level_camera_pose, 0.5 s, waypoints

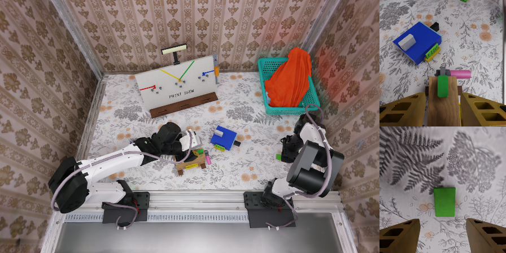R 410 899 362, -1 100 1, -30 1 -95, 46. L 1 805 345, 73 65 20, 26 0 -96, 34. Camera 949, -2 87 49, 100 3 0
R603725341499600501470501405046 L500701336573565520526500404034

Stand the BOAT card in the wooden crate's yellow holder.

R603734340500600501471501404046 L500701336574565520526500404034
